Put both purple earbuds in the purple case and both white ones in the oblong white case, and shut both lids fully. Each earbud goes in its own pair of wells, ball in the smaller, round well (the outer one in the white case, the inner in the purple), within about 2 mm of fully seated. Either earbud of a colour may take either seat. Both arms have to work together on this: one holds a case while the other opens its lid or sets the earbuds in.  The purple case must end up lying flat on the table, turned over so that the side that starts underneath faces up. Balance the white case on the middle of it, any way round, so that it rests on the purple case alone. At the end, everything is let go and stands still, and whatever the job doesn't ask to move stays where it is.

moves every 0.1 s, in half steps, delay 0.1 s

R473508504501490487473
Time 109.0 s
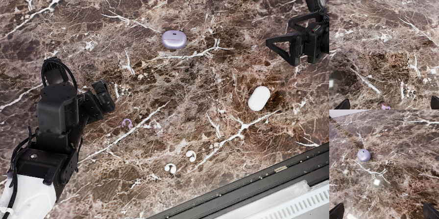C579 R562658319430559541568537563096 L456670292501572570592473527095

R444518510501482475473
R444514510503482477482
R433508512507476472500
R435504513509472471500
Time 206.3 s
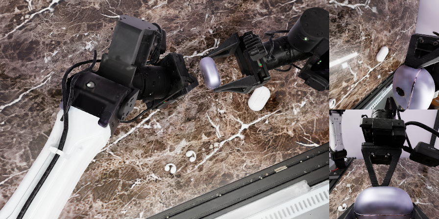C579 R522646292405502470470500595064 L516649289575564518559424526006

R502506501 L508438518539502434540
R502506501 L506428517542502433530
R501506498 L503432514541502434524
R501508498 L502434512541502434511
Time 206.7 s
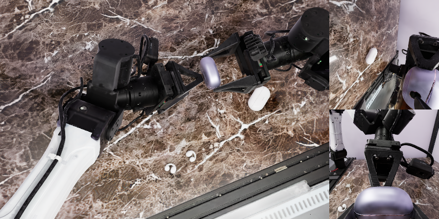C579 R522645292405502470470499595064 L516652289588542524537410521063

R500510500 L500434511541502434500
R500510500 L496440509540500436500
R500508500 L496454509532500452500
R500506500 L495458507523500468500
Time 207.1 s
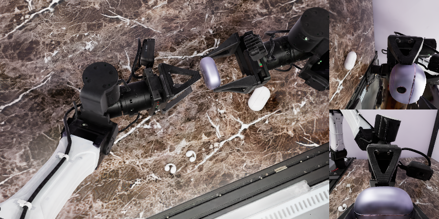C579 R522645292405503470470500595064 L516650290595513528511401511068

R500504500 L496450505521500480500
L494456504518500488500
L494472504513498494500
L493484506508498497500
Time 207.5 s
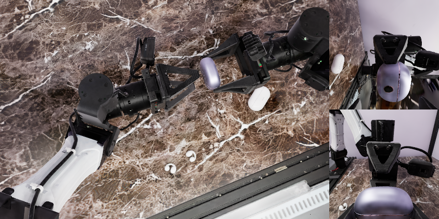C579 R522646291405503470470501595064 L516646290596502527501400505068

L493490506505496498500
L496494505
hold
hold
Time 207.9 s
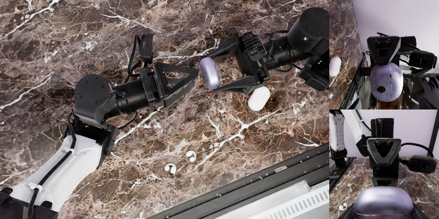C579 R522646291405503470470501595064 L516644291596500528499400501068

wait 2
L513504505497500501500
L524506510
L533506513497502503500
L536506517
L533506513
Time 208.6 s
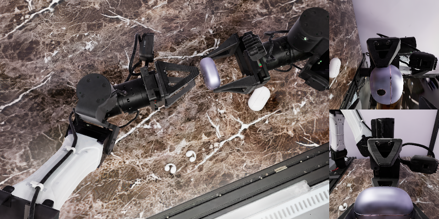C579 R522646291405503470470501595064 L517644292596500528499400502068

L530506510
L528506511
L530504512
L532504511
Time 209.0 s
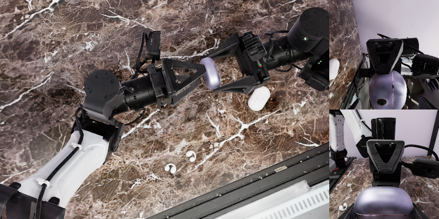C579 R522646291405503470470501595064 L520644292596500528500400503068

L530502510
L524504510499500502495
L519504507499500502495
L515504506
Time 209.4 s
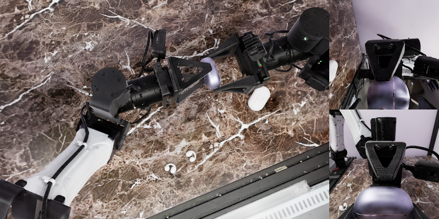C579 R522646291405503470470501595064 L522644293596500528500400503066

L515502506
L516502504
L516502504
L512502503499502502494
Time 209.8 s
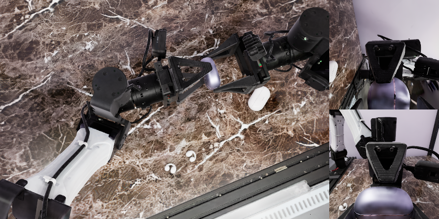C579 R522646291405503470470501595064 L523644294596501528500400503064

L507504503499502502494
L501504503499500502495
hold
hold
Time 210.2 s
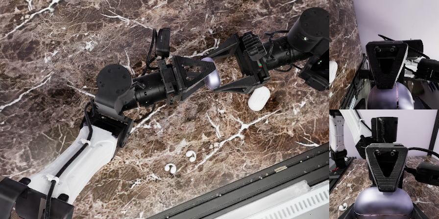C579 R522646291405503470470501595064 L524645294596502527501400504058

hold
L499498497502500501494
L498498499502500501494
L498498499500500500488
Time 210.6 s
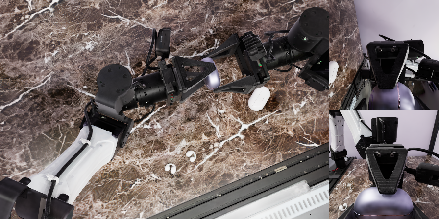C579 R522646291405503470470501595064 L524645294596502527501400504054

L498498499501500498488
L498498499500500500488
L499498497500500500488
L498498499500500500494
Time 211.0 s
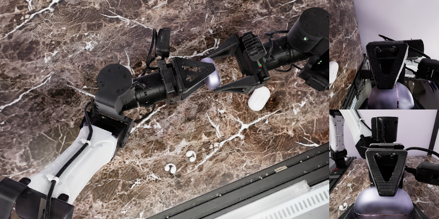C579 R522646291405504470470501595064 L524645294596502527501400503048

L500498500500500500494
L498498499500500500494
L501498498500500500504
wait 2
R500500500500500500521
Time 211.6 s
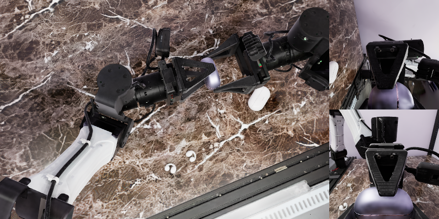C579 R522646291405504470470501595064 L524645294596502527501400503048

R500500500500500500521
R500500500500500500520
hold
L498496499
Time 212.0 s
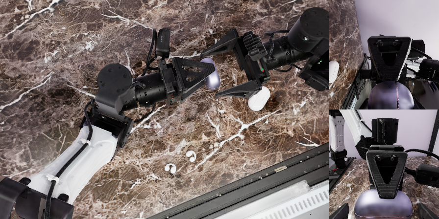C579 R522646292405503470470500595084 L524645294596502527501400504048

L498496499
L498496499
R527502508 L501496498
R552502516 L501496498
R575500528 L484506492502496507500
R584492531 L468516483503492514500
R581488534501494503500 L470526477502490527500
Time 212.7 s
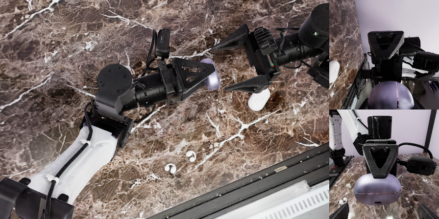C579 R530646297403503474474502597084 L523647293596505528504400504048

R579496535500490500500 L479526481504488534500
R565500530498488499500 L486526492506488535500
R565502530499488497500 L490540492503490540500
R565502530499486497500 L496554490500492543500
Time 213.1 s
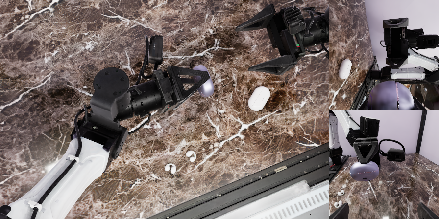C579 R540645306403502476476500597084 L520647291593515533515401501048

R560502528499488497500 L499552487498494542500
R539496515498488499500 L503544486501498546500
R518492498498488499500 L503536488505502552500
R503492486498486499500 L503528493508506555500
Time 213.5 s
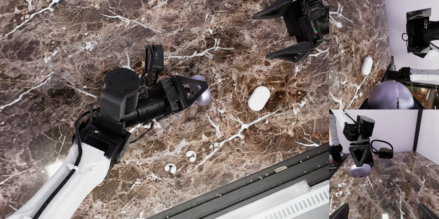C579 R549646312403503476476501597084 L520656288587534535535406504048

R500494489498490499500 L502528490510510558500
R499492491498492499500 L500532485507514559500
R498492493500494500500 L497538481504516560500
R498492495 L495540481502518561500
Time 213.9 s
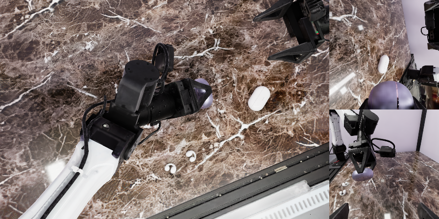C579 R549647311404503473473501596084 L521660287577554534558418497048

R500494496 L493548480500522560500
R500496496 L493558480497524561500
L491570479493526562500
L490572477491528561500
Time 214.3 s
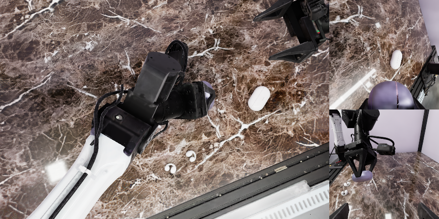C579 R549646310404503471471501596084 L522661286565570530576436488048

L488566476492530559500
L488558476491532556500
L486556475491534556500
L486554475489536556500
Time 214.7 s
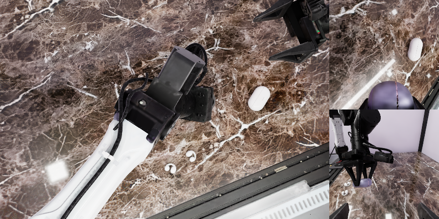C579 R549646310404503471471501596084 L522667284549585522587456477048

L485556473487538555500
L481554471485538554500
L479554470485540554500
L478552468482540555500
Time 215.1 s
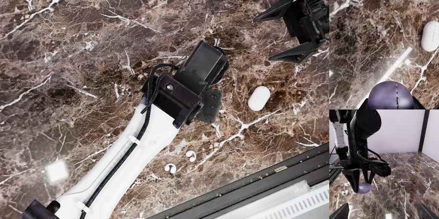C579 R549646310404503471471501596084 L523672284532594514589476462048

L478550468481540555500
L476548467479542552500
L471550465477542553500
L467556463479532543500
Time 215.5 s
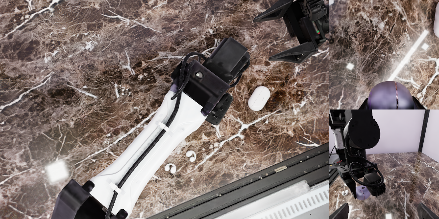C579 R549646310404503471471501596084 L524676283514599508584492446048

L468558466482522534500
L468556466484512524500
L474550473486506518500
L479546477488504515500
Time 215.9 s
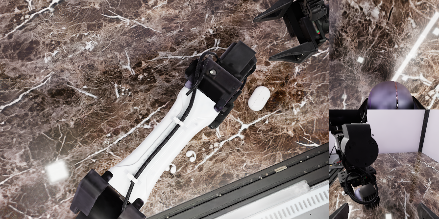C579 R549646310404503471471501596084 L522681281503600502578499437048

L486544481489502511500
L490546483490502509500
L490546483490502509500
L489548485492502510500
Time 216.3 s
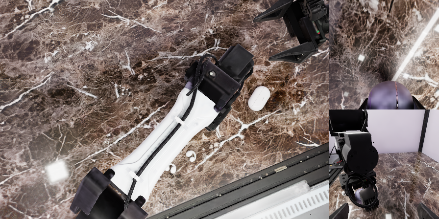C579 R549646310404503471471501596084 L522684280502600502577500436048

L491544486493500508500
L491540486493500508500
L491532486491500507500
L491524486493500508500
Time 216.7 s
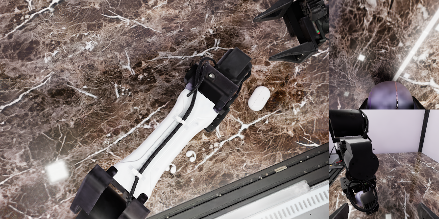C579 R549645310404503471471501596084 L521687280501600502577500436048

L491524484491500507500
L490524483491500507500
L490524483490500509500
L490524483490500509500
L491520486491500507500
L494512489493500506500
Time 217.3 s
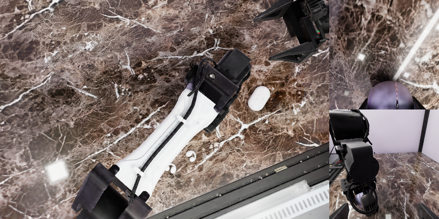C579 R549645310404503471471501596084 L521689280500600500577500436048

L496498494
L498498495
hold
hold
